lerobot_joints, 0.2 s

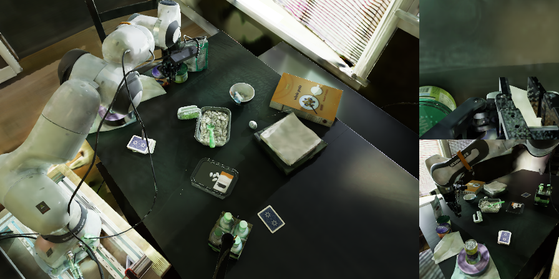R joints 5 60 22 -64 -20 109 -57, 681 228 113, -17 -4 -98, -98 8 17, 23. Camera 82 -510 1086, 40 34 -85, 64 -76 0
{"j1.pos": 4.6, "j2.pos": 59.5, "j3.pos": 22.4, "j4.pos": -63.7, "j5.pos": -20.0, "j6.pos": 109.3, "j7.pos": -57.4, "grip.pos": 26}

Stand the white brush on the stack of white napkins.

{"j1.pos": 4.3, "j2.pos": 61.6, "j3.pos": 22.7, "j4.pos": -59.4, "j5.pos": -23.1, "j6.pos": 104.3, "j7.pos": -71.7, "grip.pos": 27}
